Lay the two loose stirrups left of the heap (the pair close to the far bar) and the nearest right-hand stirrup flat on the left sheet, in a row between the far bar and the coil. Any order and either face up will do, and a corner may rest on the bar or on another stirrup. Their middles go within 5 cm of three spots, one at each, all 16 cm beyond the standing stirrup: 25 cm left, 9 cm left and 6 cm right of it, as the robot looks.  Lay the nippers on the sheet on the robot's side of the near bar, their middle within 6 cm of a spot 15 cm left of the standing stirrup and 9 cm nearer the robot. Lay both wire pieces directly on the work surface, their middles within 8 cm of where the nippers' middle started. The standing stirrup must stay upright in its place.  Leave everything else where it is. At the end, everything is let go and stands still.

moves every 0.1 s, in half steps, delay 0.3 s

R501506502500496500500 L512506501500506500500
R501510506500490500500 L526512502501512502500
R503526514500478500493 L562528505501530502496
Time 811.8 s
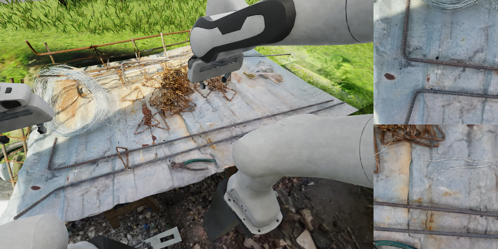C551 R527605380503600498591498541079e574518277 L386605320500600499592500539078e431518215

R506540524497466499493 L597544507502546504500
R511564533496450497488 L635564507505564504492
R515582542494438497500 L658576506506574503500
R516594546494430497488 L670582504506580503495
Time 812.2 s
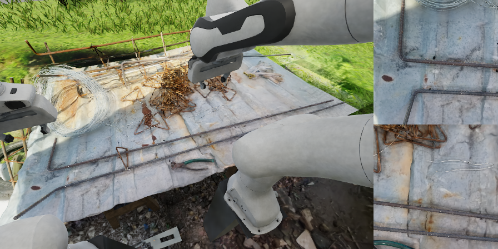C551 R527605381503600499589498546071e573517278 L390606321499600499595501532073e430518214

R517598548492426498495 L669582503506584503495
R515600549492424498488 L667582503504584503495
R515598549494424497500 L667584506502584504500
R514596552494424497489 L666588509499584503493
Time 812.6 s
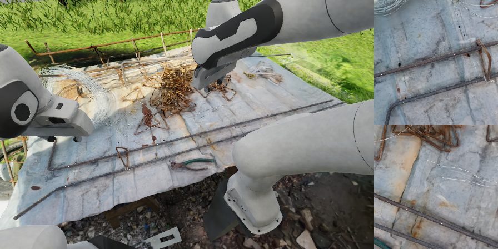C551 R529615387504600499569498573052e571514289 L415617323495600503600505492064e425518213

R515594553493424495500 L669592511499584503500
R514594556493424495488 L670594513497584504495
R513594559494422494500 L671596515497584504495
R514594560494422494488 L674594520496584505500
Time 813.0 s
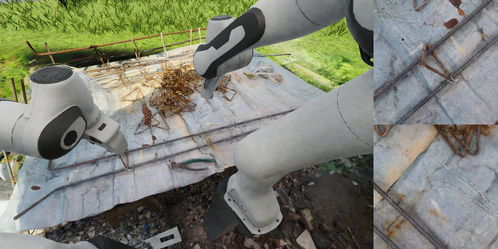C551 R531628393504600498538500593037e566511303 L439626324494599509587510452057e422515222

R514596560494422494500 L675594522496584505500
R515594558494426494490 L676596524494584506494
R515592558495428496500 L679598525494584506494
R513584554495438496493 L665600525495572503493
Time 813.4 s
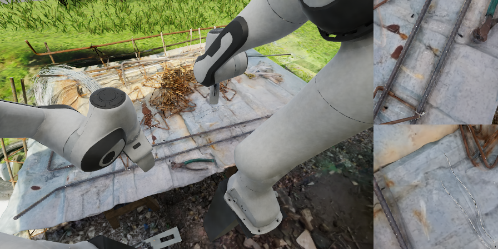C551 R533640400506600498501502600023e560512318 L463637325494599514559514421050e425512241

R513578550495448496500 L650602526494560501500
R514570547496466497500 L620600524492538498500
R515566544497482499500 L598596522492520498500
R515554537497492499500 L568580521494506497500
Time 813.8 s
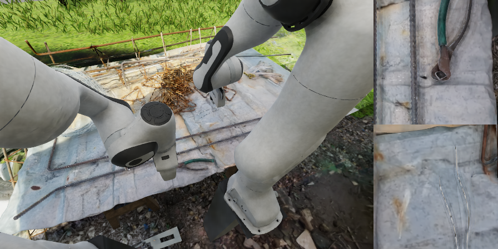C551 R535651406508600499469503595016e553515331 L486648327496599517522517404041e432515264

R513544529 L546564518
R509530520 L529544512
R505520513 L516528509
R502512508 L512518505
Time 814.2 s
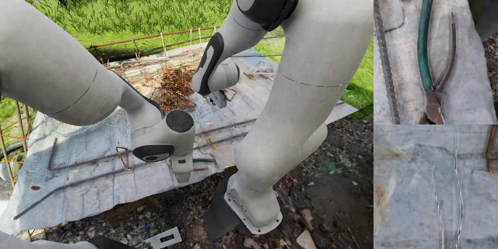C551 R536657411509600499462504592016e549518338 L496657329498599514514514402041e436520279

R501510506 L509512504
R502508504 L508512502
R502508504 L507512501
R501506502 L505512502
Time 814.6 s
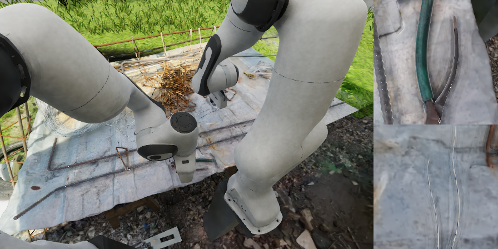C551 R537659412510600499462505592016e547520342 L498660330498599513514513402041e438523284

L504510500
L503506501
hold
hold
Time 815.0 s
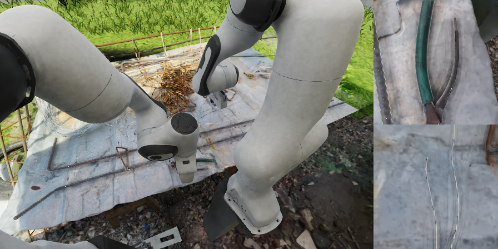C551 R537660413509600498461505592016e547520343 L499661330498599514514514402041e439524285

hold
hold
hold
hold
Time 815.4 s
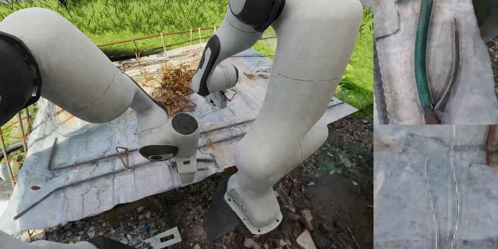C551 R537660413509600498461505592016e547520343 L499662331499599513514513402041e439524285

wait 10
R501508497499500503500 L496508500
R501518497 L494518501
R504544495497500506500 L491544505
R506570494496500509500 L489568506
R508584494495500507500 L491582505
R511590494 L498588508
R506574499 L506574511
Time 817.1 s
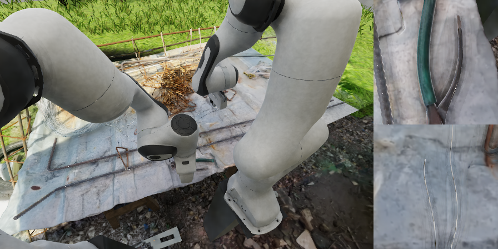C551 R537662413506600498462504592016e547522345 L498664331498599515514515402041e440525287

R500556504 L511560512
R498538508 L513544511
R496528509 L510532510
R498522508 L509528509
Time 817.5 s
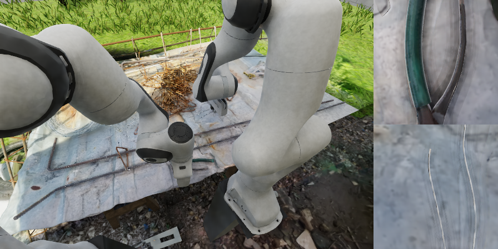C551 R539673411505600496463505593016e546526352 L496673331498599514514514402041e443530292

R497522506 L507526510
R498522505 L506526508
R498522505 L506526508
R498522505 L506526508
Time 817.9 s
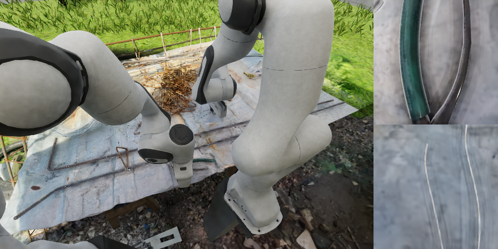C551 R538675411505600496463505593016e545528354 L497675331498599514514514402041e445532294

R498522505 L506526508
R498520505 L508522507
R498516505 L507520505
R498514505 L507518505
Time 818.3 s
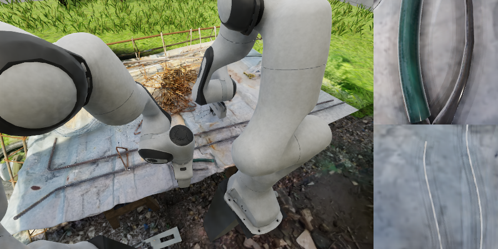C551 R538676411505600496463505593016e545529355 L497676332498599514514514402041e445533294

R498512505 L506518506
R498512505 L506516506
R499510503 L506516506
R499510503 L505512504
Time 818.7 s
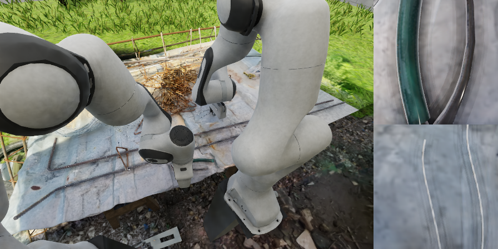C551 R538677411504600496462505592016e544529356 L497677332498599514514514402041e446534295

R499510503 L504508503
R499510503
R499510503
R499510503 L500496500
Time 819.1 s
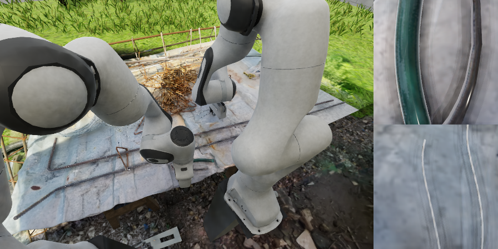C551 R538677411504600496462505592016e545529356 L497679333499599513514513402041e447535296

R499510503 L499496498
R499510503 L499496498
R499510503 L499496498
R499510503 L497496499
R499510503 L497496499
R499510503 L497496499
R499510503 L497496499
R499510503 L497496499
R499510503 L497496499
R499510503 L497496499
R499510503 L497496499
R499510503 L497496499
R499510503 L497498499
R499510503 L496498497
R499510503 L496500497
R499510503 L496500497
R499510503
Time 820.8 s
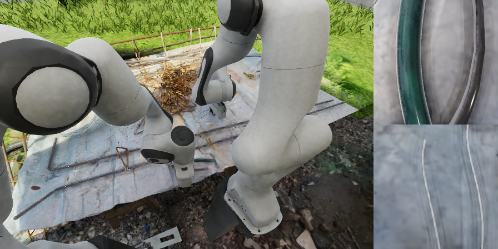C551 R538677411504600496462505592016e545529356 L498679333499599514514514402041e447535296

R499510503
R499506503 L499500498500500500494
R499502503 L500500500500500500494
R499502503500500500494 L500500500500500500492
R499502503500500500494
R499502503500500500495 L500500500500500500491
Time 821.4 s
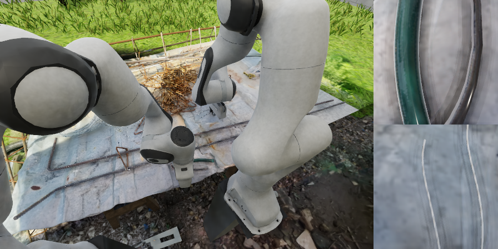C551 R538677411504600496462505592016e545529356 L497679332499599513514514402031e447535296

L500500500500500500494
L500500500500500500471
L500500500500500500471
R498502501500500500493 L500500500500500500471
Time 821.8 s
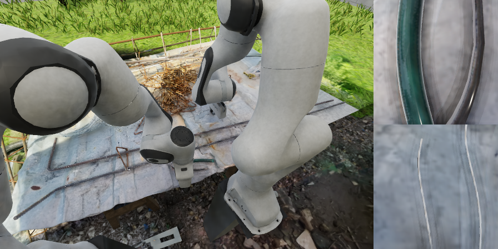C551 R538677412504600496462505592007e545529356 L497679332499599513514514402030e447535296

R498502501500500500493 L500500500
hold
hold
hold
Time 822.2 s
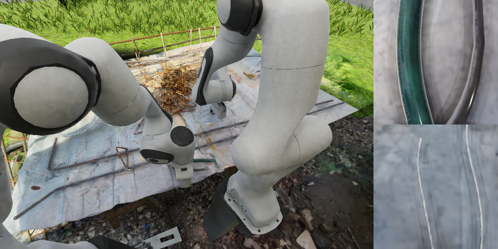C551 R538677412504600496462505592002e545529356 L497679332499599513514514402030e447535296

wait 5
R500490500 L500488500
R502478499 L500474500
R501446488 L497434499
R502414478 L493396499
R482400437497502499498 L450376488496500500490
R464394395496504497498 L408368477492498498490
R443416351496508497498 L359392462489496497490
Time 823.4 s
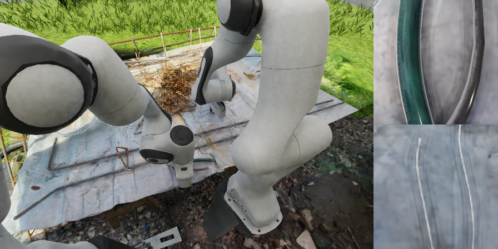C551 R537675413504600497462504592002e545528354 L498675332499599512515512402030e443531293

R432440326496510497498 L323418449486496496490
R429462316495510498498 L310440441484496495490
R430474318495512498498 L310450438485496492490
R432478326496512497498 L313452439487496493490e513454316
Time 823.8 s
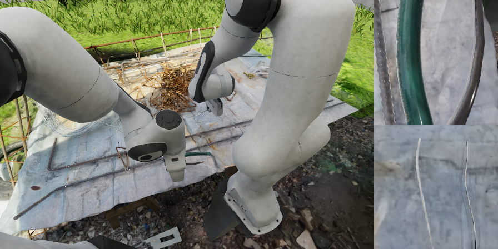C551 R529665402504600496463505593002e545521343 L485660329502600506519505402029e433521282

R432480330499512498498 L308452437486496491490e520466312
R432480335500512500498 L300456435486496491490e515474324
R432480335500512500498 L297458434485496490490e506482345
R435480335500514500498 L303472446484496488490
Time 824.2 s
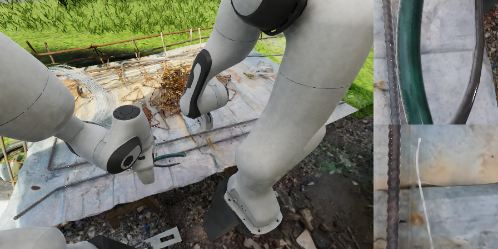C551 R515665378505600492467509594002e544517332 L461656322506600496524495403029e428514264

R437482339500514500498 L320486460484496488490
R440484346500514500498 L335504459484494486490
R444486353500514500498 L341518453481496485490
R468506372502512499498 L371544449484498486490
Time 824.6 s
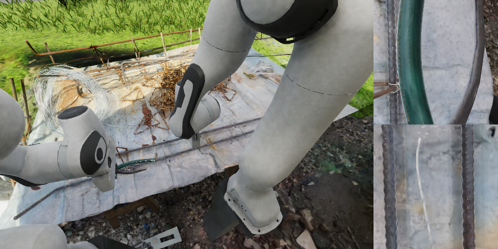C551 R502664355504599490471510595002e541515324 L430653313510599488528486405029e427511250

R491526389502510499498 L398568450486500487490
R517544418503508496498 L440584460490502490490
R533560439503506496498 L468596470494504492490
R536562461500506496498 L489590479496504493490
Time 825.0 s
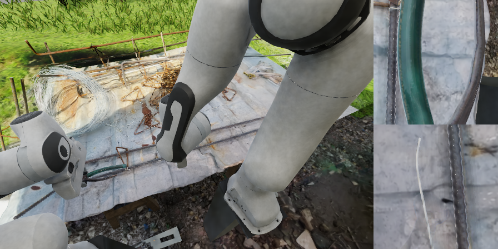C551 R491665335503599490474511596002e536515319 L408657305514597482531478408029e421512254

R534562470500506496498 L499584485497504495490
R527550483500504496498 L502566492497504495490
R523538492 L502552499499504494490
R514526497 L501536506500504496490
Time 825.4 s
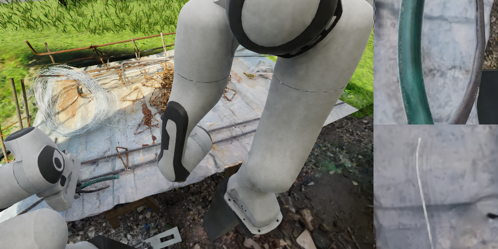C551 R493672327503599490475510596002e528519321 L404668299515597480532476408029e412514267

R511516499 L499528512502504495490
R510508502499504498514 L496518514503504496514
R511502503502504499509 L496514514501504497512
R511500503502502499508 L496510514501504497512
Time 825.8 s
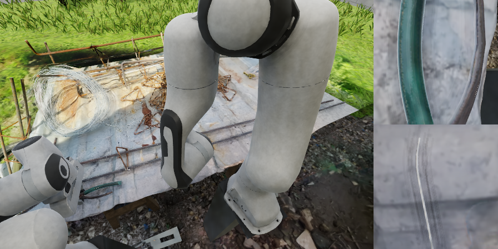C551 R495677326504599490475511596002e522523325 L405673297516596479531475408029e407517275

R513498502 L498508513e479508511
R513498502 L498510510e479508511
R513498502 L498510510
R513498502 L500510509
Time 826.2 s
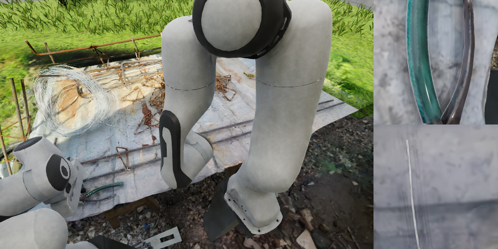C551 R495678326503599490476511596009e520524326 L404674298516597479530475408041e406518277

R513498502 L505508509
R508498502 L506506506
R505496502 L504504503
R501496502
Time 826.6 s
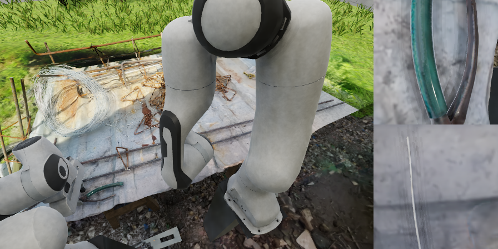C551 R496678326504599490476511597009e520524326 L404675299516596479529475408041e404518277

R500500500 L500500500
hold
hold
hold
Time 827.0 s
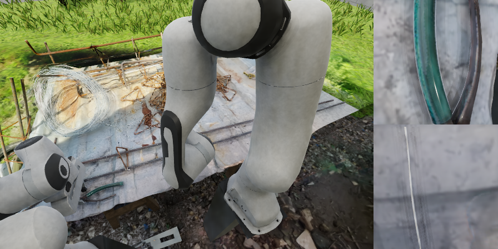C551 R497678326504599490477510597009e521524326 L404675299517596479529475408041e404519278

hold
R498498496
hold
hold
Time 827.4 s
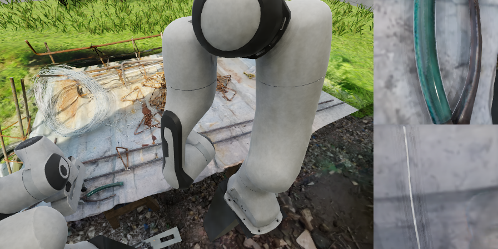C551 R497678326504599491477510597009e520524326 L404675299517596479529475408041e404519278

hold
hold
hold
hold
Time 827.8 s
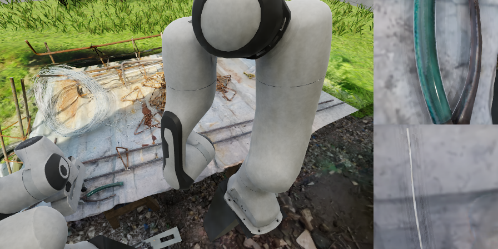C551 R496678326504599491476510597009e521524326 L404675299517596479529475408041e404519278

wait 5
R499484503 L499488503
R499472503 L496478505
R485442510 L489450522
R472414515 L481424537
R465392546500500496500 L478396569
R463378572503502494500 L477380592501496502500
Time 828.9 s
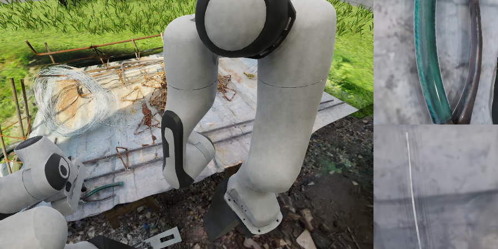C551 R496676326504600491477510597009e525521323 L404674300517596479529475408041e405518276

R499400609506504490500 L504396614503480505500
R536430635510506485500 L532420628505464509500
R567458650511508483500 L562450633505454509493
R582478658510508481500 L582470633504448507493
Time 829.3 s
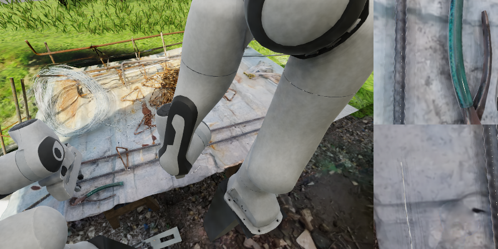C551 R491662335506599492476509597009e538515316 L401662313517597480532476408041e411514269

R582486658509508479505 L590484635503446505500
R579488660509508479505 L591492640504444503500
R576488659511506478506 L586496644505444504496
R575490662511506478500 L581500647506444506500
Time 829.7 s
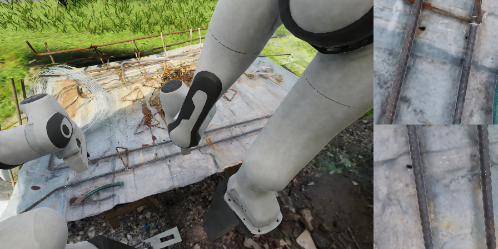C551 R502656356514599499480504598010e549512316 L409655333514598488554482418032e414514269

R575494662508506477500 L579500648504446507493
R574498664508506477500 L578500651505446509500
R574504664508506477500 L575502648505446509500
R575508666508506477500 L572504647505446509500
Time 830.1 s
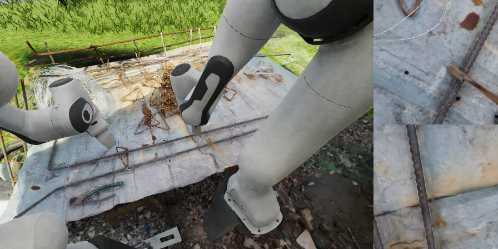C551 R515652379522597506483498599013e551512321 L422654354514599496576487436024e413518279

R573526649505506479505 L564516632505456509500
R568542636504504482505 L556530617504466507500
R558556608500502487500 L541540594503480505500
R546566586497500490500 L532544576500488504500
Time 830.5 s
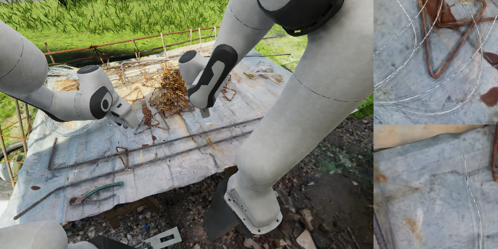C551 R527649401531594512486492599014e551514328 L434655374510599502591492459024e415524290

R529562564495500496500 L519536556
R519556549 L511524542
R509542534 L506506528
R502530526 L501494520
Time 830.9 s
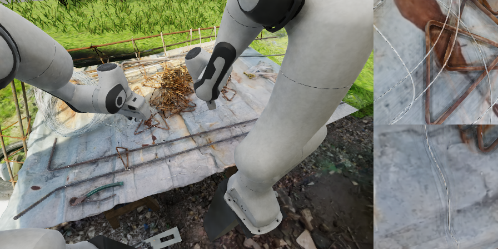C551 R535654412536592512488492599015e548518337 L440662385508600503594493468024e417531300

R500522521 L501486515
R500518518 L499482512
R500518518 L500482509
R500518518 L500482509
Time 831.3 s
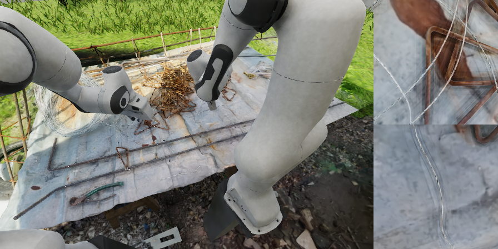C551 R536657415537592511488493599015e546520342 L440665387508600502595493468024e418535304

R501518515 L501484506
R501516511 L501486502
R498510505 L499488498
R496504502 L497490495
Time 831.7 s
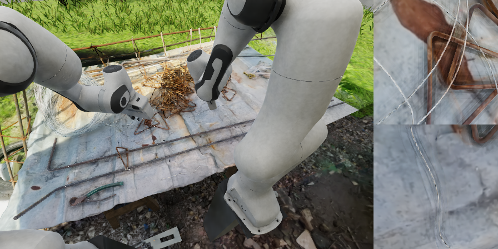C551 R536658416536592511487493599015e546521343 L441664388508600504594494468024e418535304

R496498500 L496492493
R496496497 L496496493
R498494496 L498498492
R500494496 L498500492
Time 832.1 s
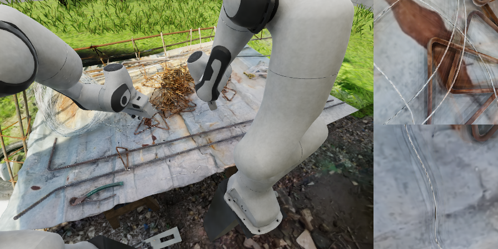C551 R536660417537592511486494599015e545522345 L441663389507600504594495468024e418535303

R502494495 L501500493
R503494496 L499502494
R503494496 L500500496
R500494496
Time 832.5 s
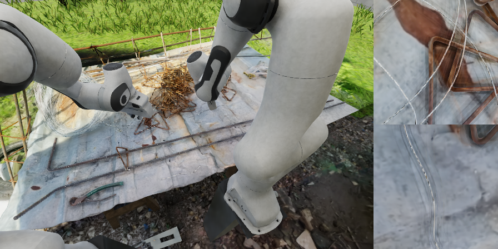C551 R536660417536593511486494599015e545522345 L440663389507600504594495468024e418534303

R500494496
R500496496
R500496496
R502498495
